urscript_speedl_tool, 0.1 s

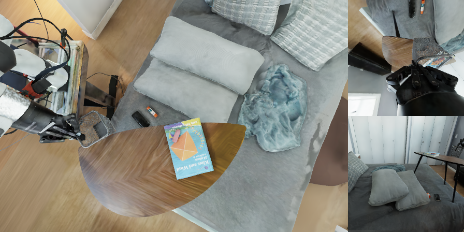R -315 481 -9, 36 85 -38, 83 -11 54, 5. Camera 622, 0 99 13, 100 0 0

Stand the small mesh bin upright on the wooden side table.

speedl(in_tool([-0.086, -0.117, 0.119, 0.01, -0.02, 0.05]), a=5)
rq_move(255)
